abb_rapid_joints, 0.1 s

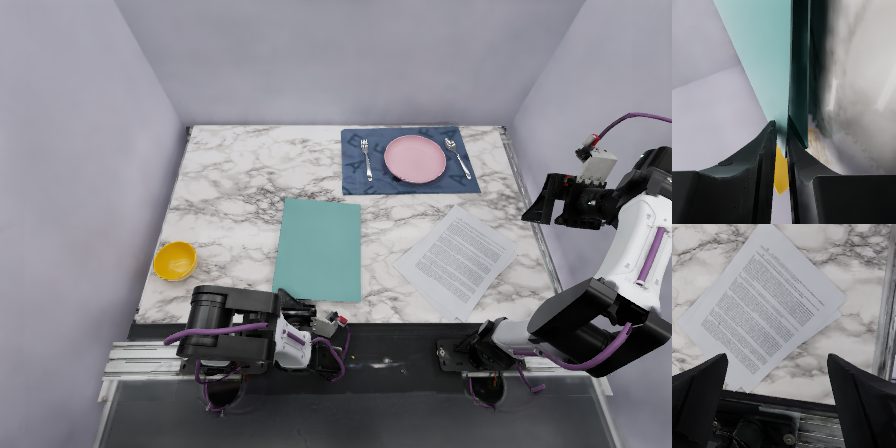R joints -40 78 80 -68 -31 -30, 257 -423 236, 60 18 -78, 1 -98 -22, 82. L joints -94 104 27 -31 -66 -13, 147 179 29, 92 8 -39, -39 11 -91, 7. Camera -108 44 852, 49 -1 -87, -1 -100 0
T_ROB_R: MoveAbsJ [-40.3,78.2,80.2,-68.2,-31.4,-29.7], vmax, fine, tool0;
T_ROB_R: g_MoveTo 82.2;
T_ROB_L: MoveAbsJ [-93.6,104.1,26.8,-31.4,-66.1,-12.5], vmax, fine, tool0;
T_ROB_L: g_MoveTo 6.8;

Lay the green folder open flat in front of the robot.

T_ROB_L: MoveAbsJ [-94.1,105.9,33.5,-30.0,-66.5,-12.6], vmax, fine, tool0;
T_ROB_L: g_MoveTo 0.0;
